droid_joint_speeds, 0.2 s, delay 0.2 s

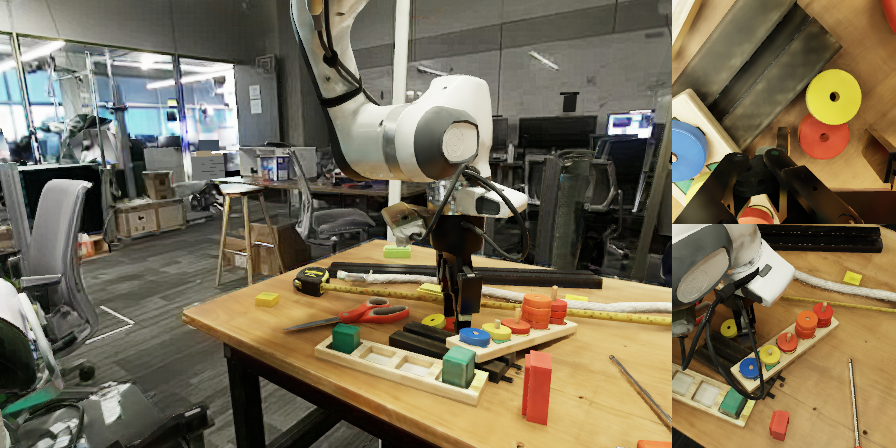R joints 9 26 -6 -122 4 149 40, 577 27 15, 1 -1 -100, 64 77 0, 53. Camera 63 -305 298, 63 74 -22, 76 -65 -3

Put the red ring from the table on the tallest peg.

[0.00, 0.01, 0.00, 0.00, 0.00, 0.01, 0.00, 0.84]
